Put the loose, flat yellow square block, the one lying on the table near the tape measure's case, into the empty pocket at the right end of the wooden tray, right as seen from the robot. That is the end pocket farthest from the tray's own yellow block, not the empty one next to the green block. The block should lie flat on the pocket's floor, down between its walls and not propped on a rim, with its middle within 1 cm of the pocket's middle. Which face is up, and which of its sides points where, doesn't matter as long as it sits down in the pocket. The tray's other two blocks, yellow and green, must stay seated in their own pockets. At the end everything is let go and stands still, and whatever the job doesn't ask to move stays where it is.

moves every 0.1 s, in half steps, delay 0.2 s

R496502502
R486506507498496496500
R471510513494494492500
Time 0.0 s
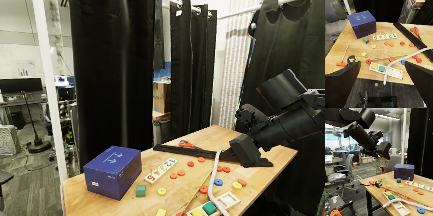C514 R550557345450566556574499567086

R455516518493490490500
R443524523493486488500
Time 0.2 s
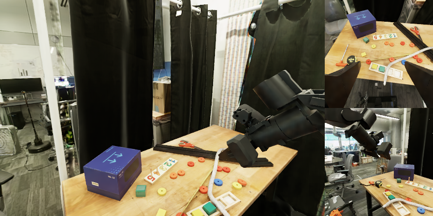C514 R549557346450567555573499568086

R432532529491484485500
R422542530489484483500
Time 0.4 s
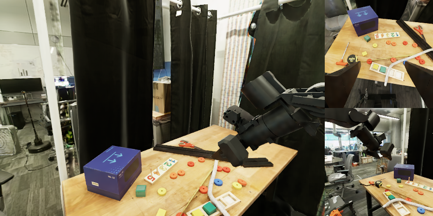C514 R544559348451571551571498571086

R416556530487482481500
R414570528487480479500
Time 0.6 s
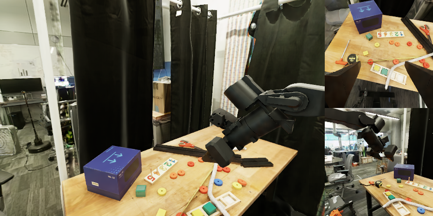C514 R537563351453575546567497574086

R413582523487480479500
R413590518487480479500
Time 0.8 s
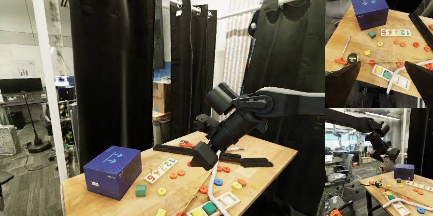C514 R528569354455580539562496579086

R417596512487480481500
R424600506487480483500
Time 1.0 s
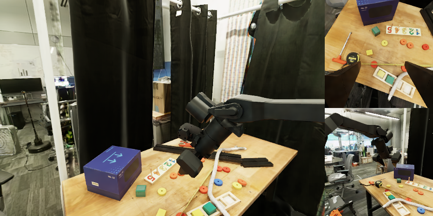C514 R520578357459585532556496583086

R434600503487480483500
R442596497489482485500
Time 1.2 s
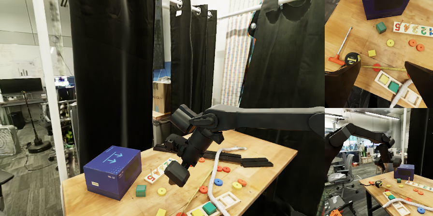C514 R512588358463589525550496587086

R454588494489484485500
R464574492493488490500
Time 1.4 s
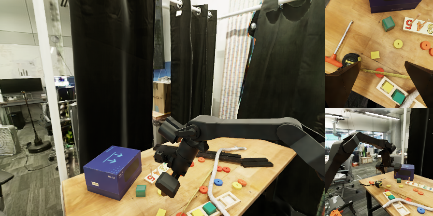C514 R505599358466592519544498590086

R476556493494492492500
R486534495496496496500
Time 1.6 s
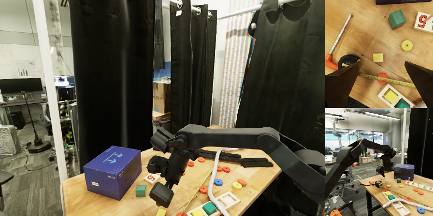C514 R501609357471595513539499592086

R494512498
R496502498
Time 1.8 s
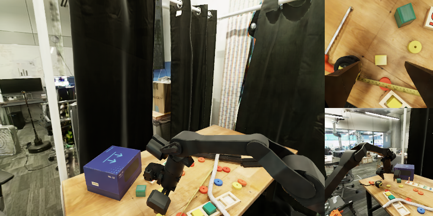C514 R499612356472595512538500593086

hold
hold
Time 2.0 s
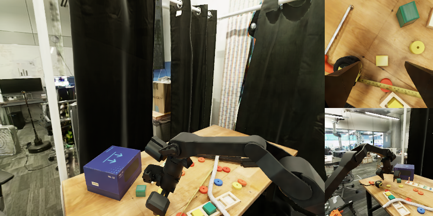C514 R499613356472595511537500593086

hold
R498510500500498500460
R498520502500498500460
R496528500500498498473
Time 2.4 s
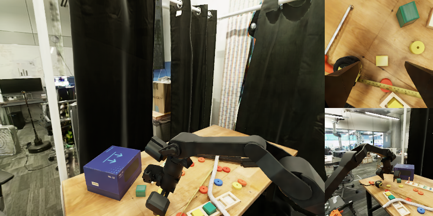C514 R499613356472595511537500593079

R498526500500498500495
R498524500500498500509
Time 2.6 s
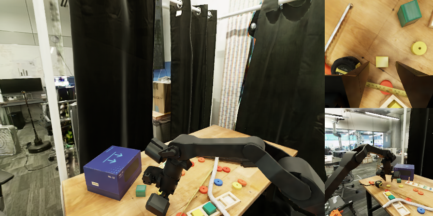C514 R499616356472595511536500593035

R498524500
R500522500
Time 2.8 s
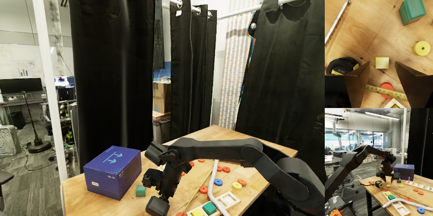C514 R499619356472595511536500593044

R500526498
R500522498
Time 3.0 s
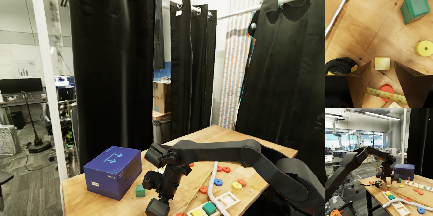C514 R498621356472595511536500593043

R500516500
R500508498
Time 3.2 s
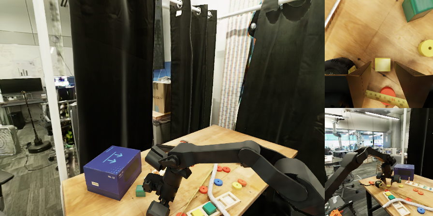C514 R499623356472595511536500593043

R500504498
R500502500500500500481
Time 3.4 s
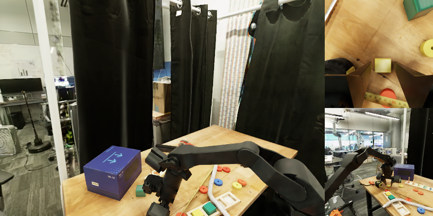C514 R499624356472595511536500593043

R498500498500500500481
R500500500500500500492
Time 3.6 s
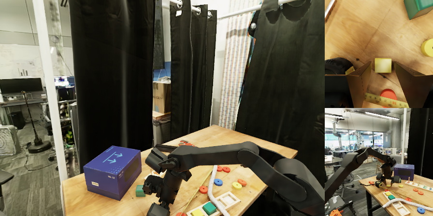C514 R499624356472595511536500593038

hold
hold
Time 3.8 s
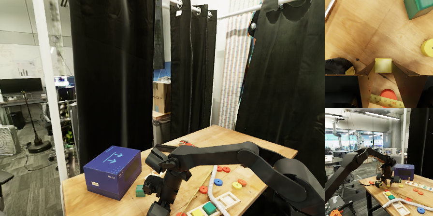C514 R499624356472595511536500593029

hold
R500492498500500500506
R500484498
R504474498
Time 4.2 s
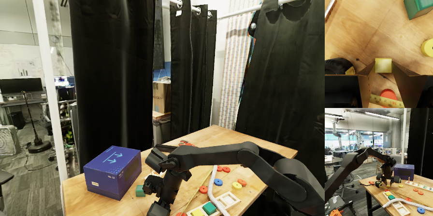C514 R499624356472596511536500593029

R506470496
R508472496
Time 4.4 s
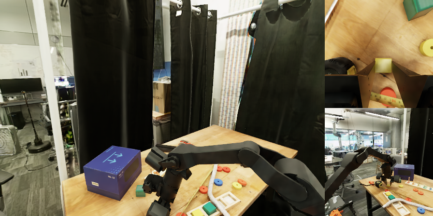C514 R499622356472596511536500593029

R508474496
R510474495
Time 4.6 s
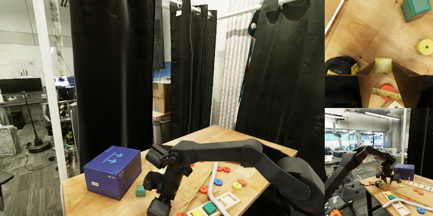C514 R499619356472595511536500593029

R508474494
R504484496
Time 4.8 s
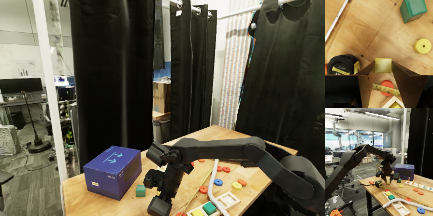C514 R500617355472595511536500593029

R502496498
hold
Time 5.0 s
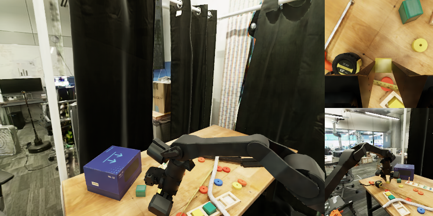C514 R501614355472595511536500593029

hold
hold
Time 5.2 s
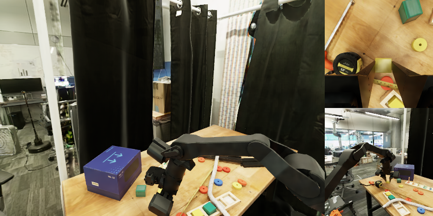C514 R501614355472595511536500593029

hold
R508500506500502500500
R529494520500510500500
R560492537500522500500
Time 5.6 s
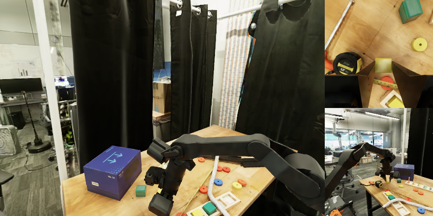C514 R501614355472595511536500593029

R591492551500534500500
R615492556500542500500
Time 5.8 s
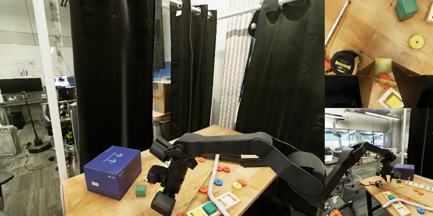C514 R505613357473595512539500592029

R634494551500546500500
R644498542500548500500
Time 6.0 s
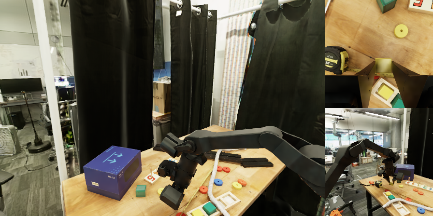C514 R514612362474595515551500586029

R649502528500548500500
R645504516500548500500
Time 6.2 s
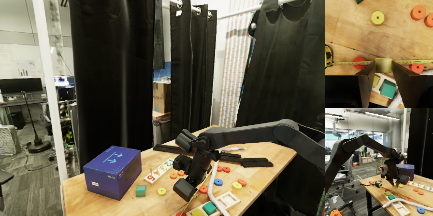C514 R528612367477595519564500577029

R632506503500544500500
R610508498500538500500
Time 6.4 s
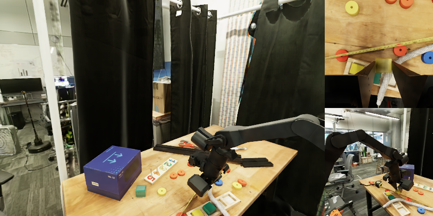C514 R543611369481595523576500565029

R585508492500528500500
R550506493500516500500
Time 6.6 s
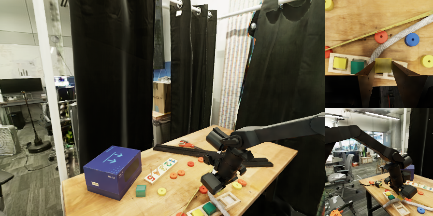C514 R559612369485595526586499550029

R520502497502506500500
hold
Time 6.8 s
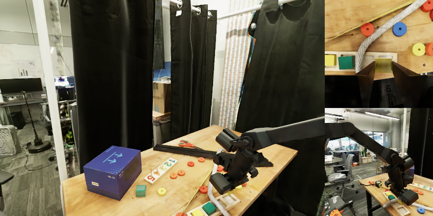C514 R564612368487595527589499545029

hold
hold
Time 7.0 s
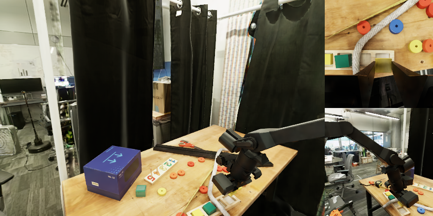C514 R565613368487595528590499544029

hold
R498510506
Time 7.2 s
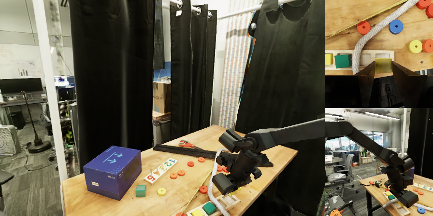C514 R565612368487595528590499544029

R499522510
R500530506
R500530504
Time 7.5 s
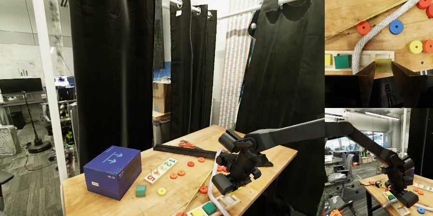C514 R565614369487595528590499544029

R500526502
R500524500
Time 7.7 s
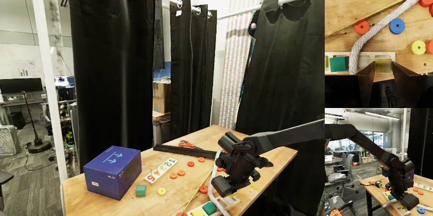C514 R565616369487595528590499544029

R500518498
R500512500
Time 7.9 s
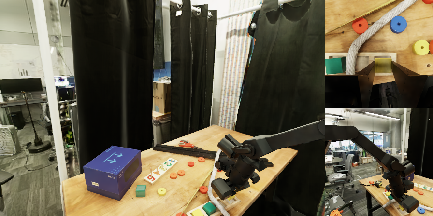C514 R565619369487595528590499544029

R500506500498502500515
R500504498498502500515
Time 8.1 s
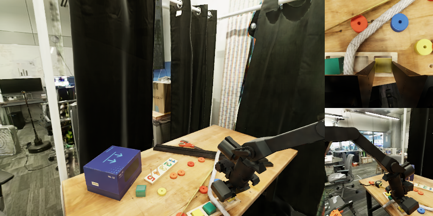C514 R565621369487595528590499544029

R500500500500500500509
hold
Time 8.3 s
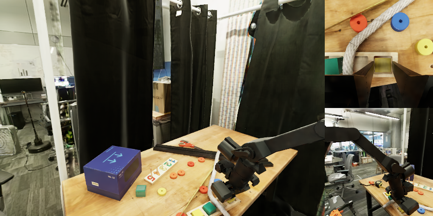C514 R565621369488595528590499543046

hold
hold
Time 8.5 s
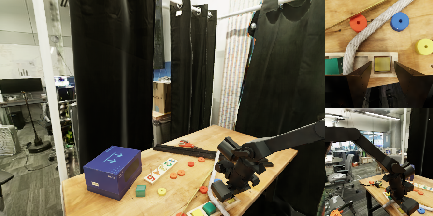C514 R565621369487595528590499543043

hold
R500490498
R500478498
R502470500
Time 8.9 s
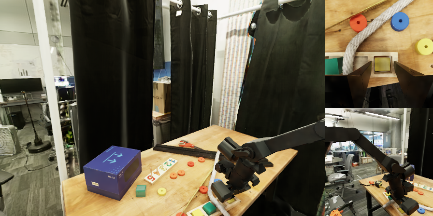C514 R565621369488595528590499543043

R502470496
R502470494
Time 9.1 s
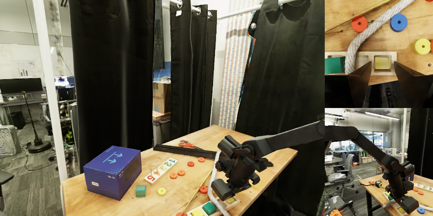C514 R565618369488595528590499543043

R502470494
R502470494
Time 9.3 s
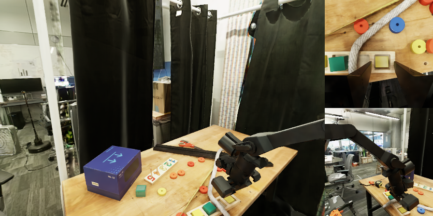C514 R565615369488595528590499543043

R502470494
R502472494
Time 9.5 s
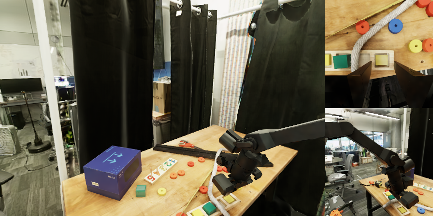C514 R566612368488595528590499543043

R502484498
R500494500
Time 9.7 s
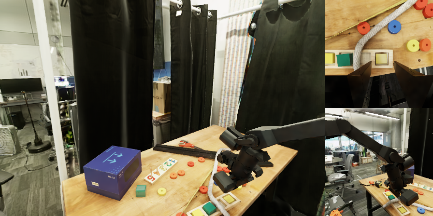C514 R566610368487595528590499544043

hold
hold
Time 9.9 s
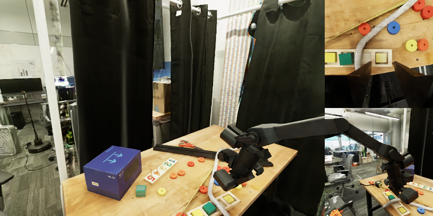C514 R566608367487595528590499544043

hold
hold
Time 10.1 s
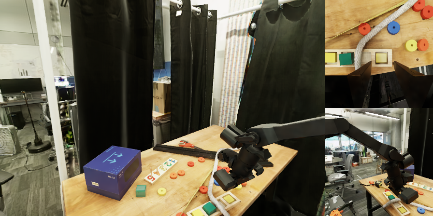C514 R566608367487595528590499544043

hold
hold
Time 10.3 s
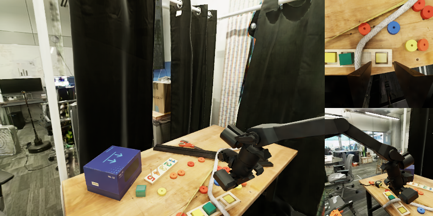C514 R566608367487595528590499544043

hold
hold
